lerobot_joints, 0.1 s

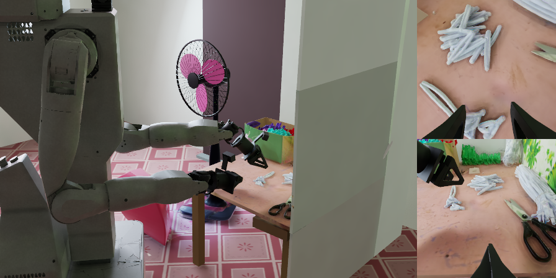R joints 9 -11 15 100 -4 -13 19, 555 -48 126, 79 56 -26, 57 -82 -1, 0. L joints 11 5 -9 -84 5 48 1, 699 163 92, 71 -11 -69, -15 -99 0, 44. Torso joints -555. Base. Camera 227 -1640 879, 12 93 -34, 99 -13 0
{"right_j1.pos": 9.1, "right_j2.pos": -11.1, "right_j3.pos": 14.9, "right_j4.pos": 100.4, "right_j5.pos": -3.5, "right_j6.pos": -12.8, "right_j7.pos": 19.1, "right_grip.pos": 0, "left_j1.pos": 11.0, "left_j2.pos": 4.9, "left_j3.pos": -8.6, "left_j4.pos": -84.4, "left_j5.pos": 5.2, "left_j6.pos": 48.3, "left_j7.pos": 1.0, "left_grip.pos": 49, "t1.pos": -555.0, "forward.pos": 0.0, "left.pos": 0.0, "turn_left.pos": 0.0}

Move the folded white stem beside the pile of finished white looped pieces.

{"right_j1.pos": 9.1, "right_j2.pos": -11.1, "right_j3.pos": 14.9, "right_j4.pos": 100.4, "right_j5.pos": -3.5, "right_j6.pos": -12.8, "right_j7.pos": 19.1, "right_grip.pos": 0, "left_j1.pos": 14.3, "left_j2.pos": 5.2, "left_j3.pos": -8.8, "left_j4.pos": -79.3, "left_j5.pos": 5.3, "left_j6.pos": 46.9, "left_j7.pos": 1.7, "left_grip.pos": 49, "t1.pos": -555.0, "forward.pos": -0.2, "left.pos": 0.0, "turn_left.pos": 0.0}
